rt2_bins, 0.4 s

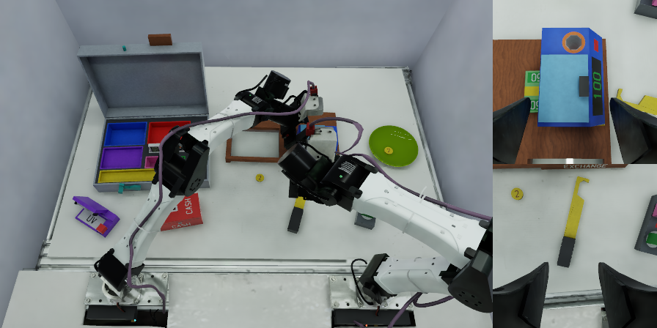R 213 -145 196, 62 -6 -78, -7 -100 2, 54. L 434 -166 99, -2 -86 -50, -100 3 -1, 88. Camera -166 6 976, 49 0 -87, 1 -100 0

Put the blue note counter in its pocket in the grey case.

0 128 128 128 128 128 128 96 128 128 128 128 128 128 0
